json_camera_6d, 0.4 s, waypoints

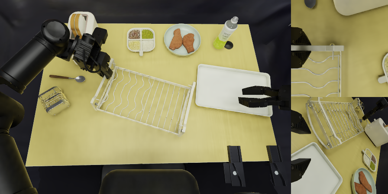R 393 -4 728, -73 -4 68, 57 -57 59, 55. L -181 -101 831, 1 28 96, 95 28 -9, 10. Camera 870, 1 -32 -95
{"right": {"position": [0.393, -0.004, 0.728], "rotation": [-0.363, -0.820, -0.442, 0.573, -0.571, 0.588], "gripper": 0.055}, "left": {"position": [-0.181, -0.101, 0.831], "rotation": [0.297, -0.918, 0.262, 0.955, 0.282, -0.093], "gripper": 0.010}}

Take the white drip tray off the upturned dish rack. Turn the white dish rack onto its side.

{"right": {"position": [0.332, -0.001, 0.737], "rotation": [-0.074, -0.985, -0.156, 0.656, -0.166, 0.736], "gripper": 0.055}, "left": {"position": [-0.181, -0.101, 0.831], "rotation": [0.297, -0.918, 0.261, 0.955, 0.283, -0.091], "gripper": 0.000}}
